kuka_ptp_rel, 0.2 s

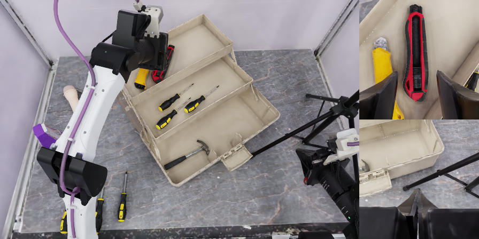R joints 0 28 40 -31 -12 -4, 229 -265 246, 92 22 -31, 23 -97 0, 0. L joints -20 126 136 -49 4 -5, 532 94 255, 70 -34 -63, -34 -93 12, 49. Camera 28 37 842, 45 0 -89, -3 -100 -1

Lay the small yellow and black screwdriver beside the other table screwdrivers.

L: PTP_REL {A1 1.90, A2 -3.28, A3 -3.07, A4 -0.81, A5 -2.41, A6 -3.78}
L: GRIP(48.6)
